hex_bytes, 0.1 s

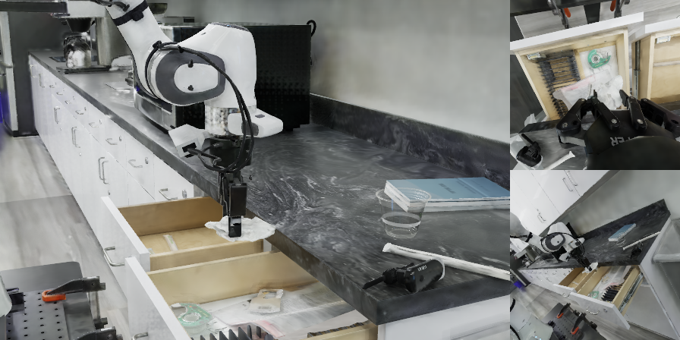R -41 374 1061, 0 100 -1, -22 1 98, 55. Camera 399, 0 25 97, 100 0 0

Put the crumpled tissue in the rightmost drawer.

7FE8018B3800800800D2E
